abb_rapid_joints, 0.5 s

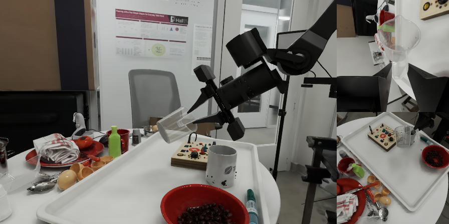R joints 2 94 37 25 2 91, 424 11 209, 84 0 -54, -54 -1 -84, 20. Camera 286 486 305, 39 -90 -18, -91 -40 2
MoveAbsJ [2.2,94.1,36.7,24.6,1.9,90.7], vmax, fine, tool0;
g_MoveTo 20.4;

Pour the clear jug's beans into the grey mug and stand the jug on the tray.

MoveAbsJ [6.5,107.3,51.2,16.9,2.3,45.2], vmax, fine, tool0;
g_MoveTo 0.0;
